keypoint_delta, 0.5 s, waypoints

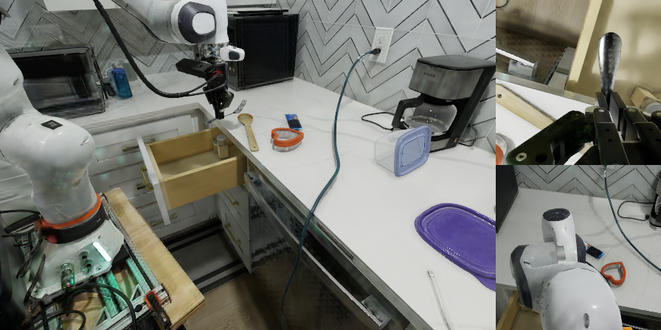R -101 332 776, -1 100 -2, -69 1 72, 10. Camera 418, -1 57 82, 100 2 0

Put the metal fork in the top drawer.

R389521552491501509513500500
